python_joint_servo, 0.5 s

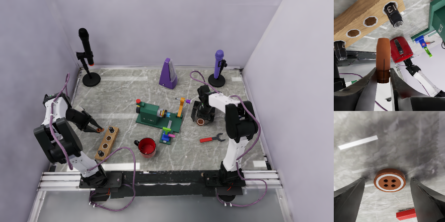R joints 13 112 70 -41 3 29, 337 -223 15, 15 -3 -99, -28 -96 -1, 75. L joints 26 95 70 -80 28 -16, 222 325 139, 1 -52 -85, 72 -58 37, 22. Camera -165 17 978, 51 -4 -86, -2 -100 3
right.servo_j([0.228, 1.957, 1.229, -0.724, 0.060, 0.508])
right.gripper.move(0.075)
left.servo_j([0.460, 1.662, 1.216, -1.396, 0.488, -0.280])
left.gripper.move(0.022)

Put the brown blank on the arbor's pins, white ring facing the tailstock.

right.servo_j([0.223, 1.953, 1.219, -0.712, 0.060, 0.501])
right.gripper.move(0.076)
left.servo_j([0.556, 1.690, 1.059, -1.456, 0.447, -0.559])
left.gripper.move(0.000)
